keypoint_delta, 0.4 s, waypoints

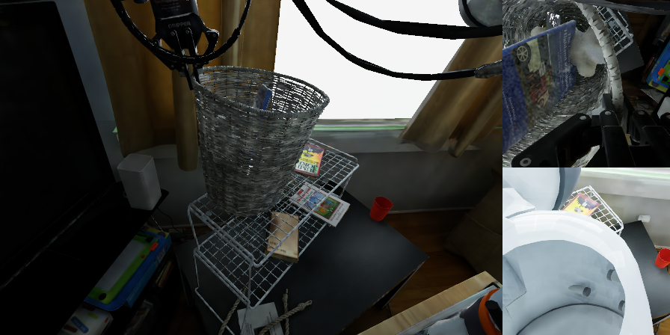R -104 168 487, 18 98 1, -98 18 -12, 12. Camera 869, 4 61 79, 100 -6 0

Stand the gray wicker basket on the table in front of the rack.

R659499504488503500510498503
